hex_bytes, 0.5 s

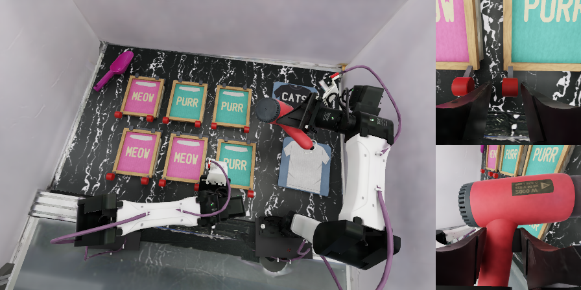R 207 594 263, -74 48 48, 59 80 12, 54. L -8 798 82, 4 80 60, 99 3 -11, 47. Camera 856, 1 95 30, 100 -1 0

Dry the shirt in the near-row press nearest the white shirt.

92E8A09D18AD7917ED9A29D866B6017F080D81F733
